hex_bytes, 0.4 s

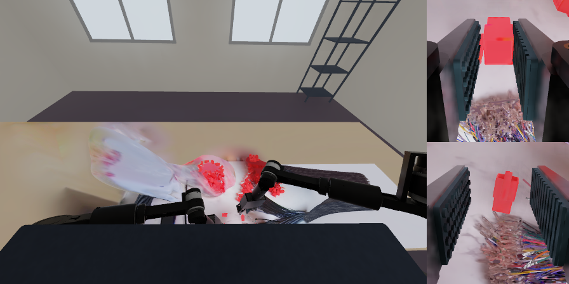R 185 829 262, -9 100 -1, 98 9 15, 35. L 67 834 145, 33 94 1, -4 1 100, 18. Base. Camera 893, 1 72 70, 100 -2 0

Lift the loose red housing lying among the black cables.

81581081A7218099A99038097E181A7F98C27E5D6E800800800
